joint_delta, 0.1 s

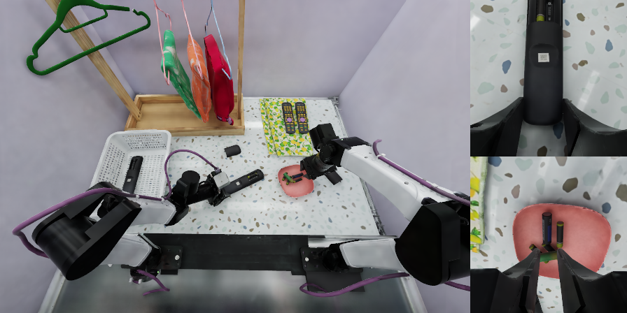R joints 10 91 61 -49 15 81, 301 -253 75, 21 -20 -96, -94 -32 -14, 19. L joints -33 94 17 47 26 13, 242 65 21, 41 -80 -45, -88 -47 4, 46. Camera 29 26 703, 47 0 -88, 1 -100 0

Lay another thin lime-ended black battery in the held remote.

R491501483528477479499 L500500500500500500454
